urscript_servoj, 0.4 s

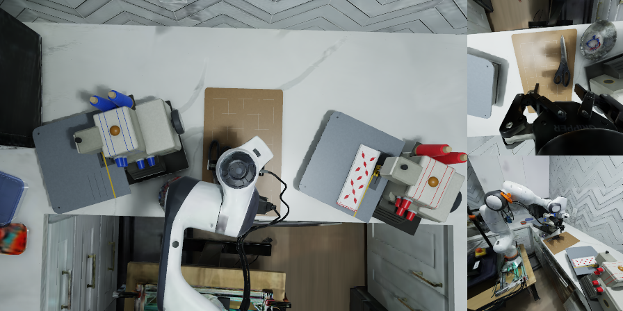R joints -25 -5 17 -117 2 114 -7, 533 -69 164, 1 0 -100, 4 100 0, 88. Camera 536 -60 1147, 3 0 -100, 7 -100 0
servoj([-0.4422, -0.0939, 0.2994, -2.0437, 0.0313, 1.9857, -0.1299])
rq_move(1)

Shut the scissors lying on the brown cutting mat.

servoj([-0.4418, -0.1097, 0.2898, -2.0554, 0.0357, 1.9728, -0.1408])
rq_move(2)
